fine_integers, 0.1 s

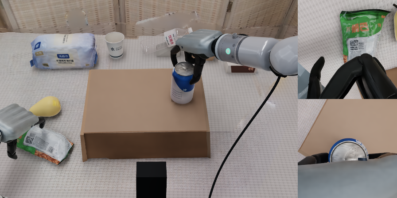R 440 -85 206, -17 29 -94, 86 52 0, 63, tips -2 94 126, -12 143 143, -18 80 87, -32 84 75, -49 86 65. L 313 339 64, -6 -16 -99, 92 -40 1, 96, tips 25 72 138, 39 155 144, 31 82 79, 47 86 69, 60 82 58. Camera -65 1 689, 65 1 -76, 2 -100 0
43962,-8502,20579,-13894,-24661,-2438,6344,-175,9368,12629,-1237,14313,14338,-1801,8024,8700,-3239,8368,7526,-4913,8619,6508,31331,33943,6445,25366,16675,-2073,9601,2523,7183,13806,3944,15544,14381,3110,8194,7891,4717,8579,6884,5990,8176,5766

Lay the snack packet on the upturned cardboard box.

43963,-8501,20581,-13879,-24651,-2419,1892,-176,9357,12642,-1240,14287,14338,-1801,8024,8700,-3236,8368,7519,-4909,8619,6499,33069,32771,6344,25447,16625,-2205,10107,2517,7218,13789,3952,15496,14390,3111,8193,7892,4717,8579,6884,5987,8177,5761
